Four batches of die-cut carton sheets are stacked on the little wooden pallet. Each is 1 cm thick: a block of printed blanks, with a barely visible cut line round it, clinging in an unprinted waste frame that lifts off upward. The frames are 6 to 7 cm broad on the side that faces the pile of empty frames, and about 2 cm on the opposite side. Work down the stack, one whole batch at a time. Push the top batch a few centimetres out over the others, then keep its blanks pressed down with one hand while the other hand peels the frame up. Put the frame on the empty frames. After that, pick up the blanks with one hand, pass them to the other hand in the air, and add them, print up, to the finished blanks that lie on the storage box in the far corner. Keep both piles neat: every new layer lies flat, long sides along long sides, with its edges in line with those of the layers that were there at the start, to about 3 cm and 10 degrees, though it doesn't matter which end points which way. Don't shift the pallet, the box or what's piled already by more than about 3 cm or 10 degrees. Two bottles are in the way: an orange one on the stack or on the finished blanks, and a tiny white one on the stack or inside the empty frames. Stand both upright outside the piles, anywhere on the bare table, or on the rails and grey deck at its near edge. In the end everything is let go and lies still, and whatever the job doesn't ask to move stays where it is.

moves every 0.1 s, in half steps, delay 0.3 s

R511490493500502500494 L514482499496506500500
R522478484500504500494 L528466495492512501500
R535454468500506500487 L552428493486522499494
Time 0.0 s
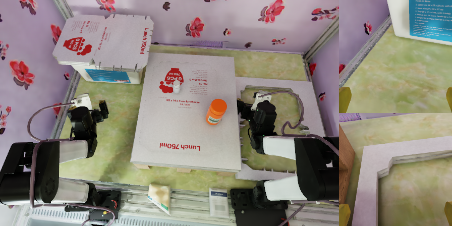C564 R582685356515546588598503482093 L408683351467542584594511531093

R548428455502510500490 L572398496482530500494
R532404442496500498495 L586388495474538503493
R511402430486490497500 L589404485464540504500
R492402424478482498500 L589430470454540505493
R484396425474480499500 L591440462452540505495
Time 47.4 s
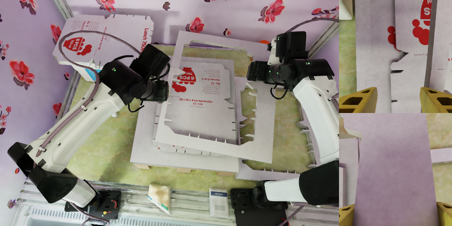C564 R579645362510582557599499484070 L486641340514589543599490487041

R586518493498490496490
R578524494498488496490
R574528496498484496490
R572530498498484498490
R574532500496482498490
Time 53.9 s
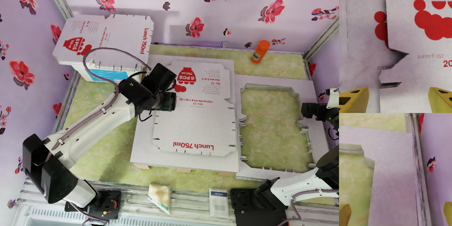C564 R647677349517565574598483492091 L490659341516589543598490485058

hold
R498504500
R498504500
hold
R498504500
hold
R474484503505502510492 L498506500
R450466505512506515492 L498514500
R432448505516508520495 L498520500
R421434510523510524491 L498528500
R421432510525510528491 L500530502
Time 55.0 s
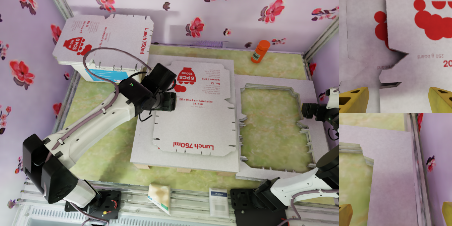C564 R646678349517565574598485491086 L490659341516589543598490485058

R424446506523510532495 L502526504
R434458503524510538500 L517514504
R440466502529510543500 L531504505
R440474500531508549493 L550496501501500490500
R438474501532506551493 L566490499500500480500
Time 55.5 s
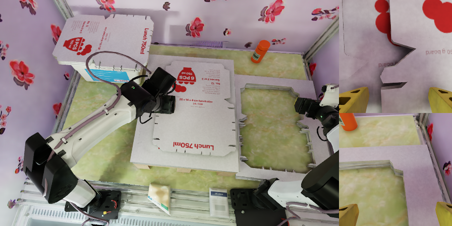C564 R632668349514558580599498484075 L489663341514590541599491486058

R436468501534502551493 L576488498500500478500
R436464503534500551500 L590488496499502476500
R434462501534498551495 L608486493500506478500
R434462501532496551500 L618486490498508478500
R432462499530492553494 L617486486498508480500
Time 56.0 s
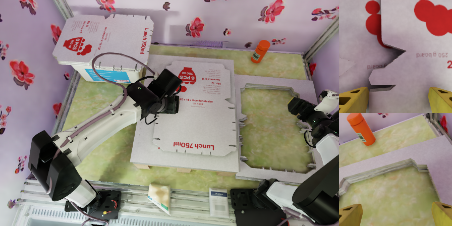C564 R622667346507549587593527477067 L493663341513589543599491489058

R434462499528492553500 L611488484498508480500
R431464497526490554494 L585488485498506482500
R429464495524488554500 L561486488496506484500
R429464493522486554495 L521488494497506488500
R431462493522484552500 L494488497497506492500
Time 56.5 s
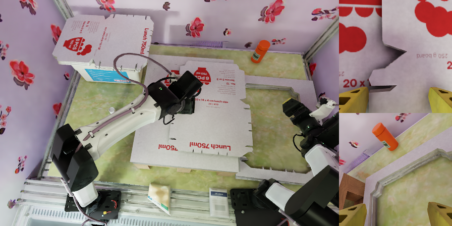C564 R612665344495536593580558481058 L508664341516588544599488488058

R431464491520482552494 L476490499498506496500
R431464491516480553500 L456490501498506498500
R430464489514478553494 L461490496498508500500
R430464489511476551500 L465490496498506500500
R436470489509476551495 L477490494
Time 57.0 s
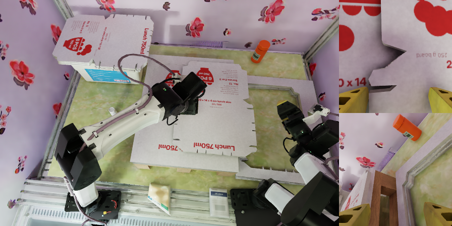C564 R600663341482524595557582490050 L509664340517588543598487488058

R442474488507474550500 L479490494
R461480492506480538500 L479490494
R467492493502478536500 L479490494
R471498495499478532500 L483490494
R471504495499478530500 L491490495
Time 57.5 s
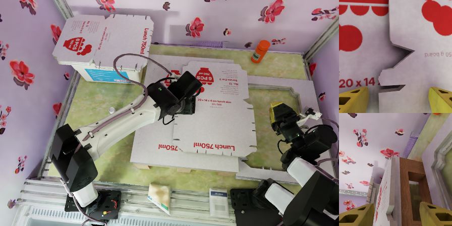C564 R590661339467511594529596499043 L507664340518589543598487487058

R477504494499480526500 L497492494
R483504496498480522500 L500494496
R488504497498480520500
R490508497498482520500
R494504499500484516500
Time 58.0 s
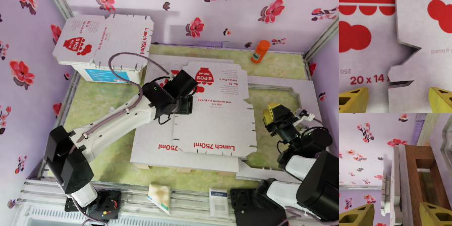C564 R586663339457506590510600498043 L505663340519589542598487485058

R496496498503490510500
R498488498504492504500
R500490500504494500500
hold
hold
